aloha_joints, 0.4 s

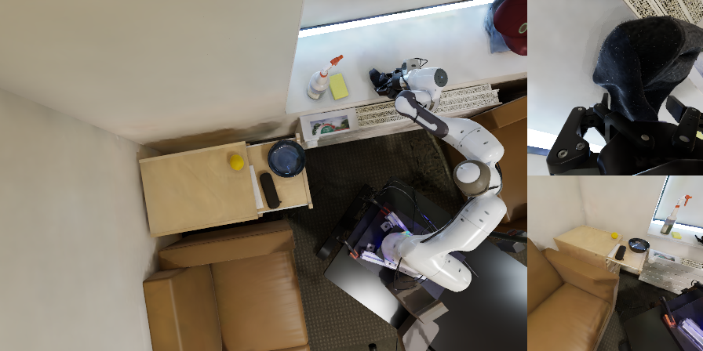R joints -88 69 43 -80 -31 149 -44, 499 -608 65, 44 -2 -90, 8 100 2, 89. Camera 624 148 1579, 5 -4 -100, -81 -58 -2
[-1.533, 1.201, 0.757, -1.394, -0.538, 2.596, -0.768, 0.99]

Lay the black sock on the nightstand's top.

[-1.501, 1.232, 0.738, -1.347, -0.543, 2.608, -0.752, 0.96]
